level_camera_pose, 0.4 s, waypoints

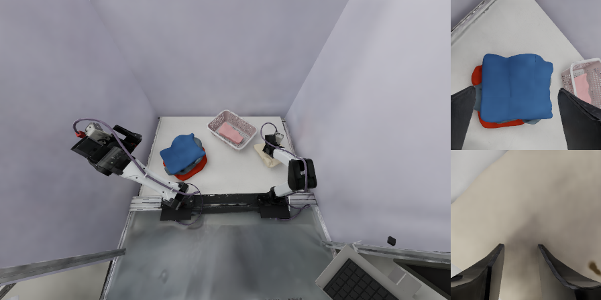R 350 886 530, 38 71 60, 85 -2 -52, 35. L -408 535 353, -29 44 85, 69 -52 50, 87. Camera 955, 2 86 51, 100 -3 0
R587721382538571560585498448035 L398634338471544585569448550087

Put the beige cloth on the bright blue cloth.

R587728382536571561586500449028 L398634338472543585569448550088
